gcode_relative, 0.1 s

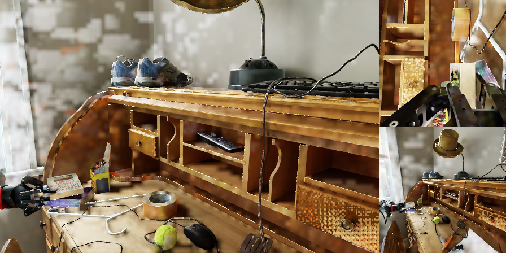R 601 193 68, 74 -67 -1, -1 0 -100, 20. Camera 236 -655 453, 78 59 -18, 61 -80 1

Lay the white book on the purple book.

G91 G1 X0.1 Y0.0 Z-3.9 A0.0 B0.0 C0.0 S0.0
